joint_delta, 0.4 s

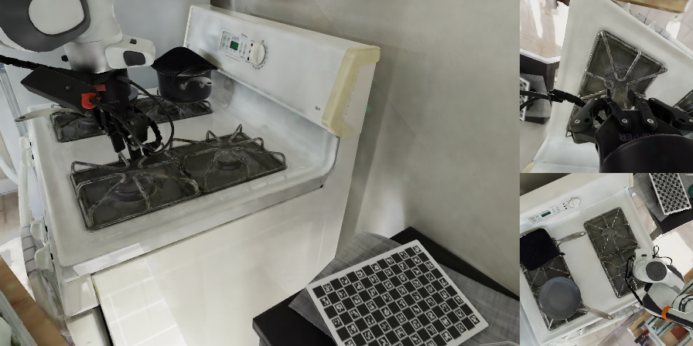R joints 13 -27 2 -167 2 148 6, 350 95 92, 11 4 -99, -12 99 3, 45. Camera 70 -466 410, 66 53 -53, 65 -76 4

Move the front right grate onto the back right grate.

R485494501501479489492501
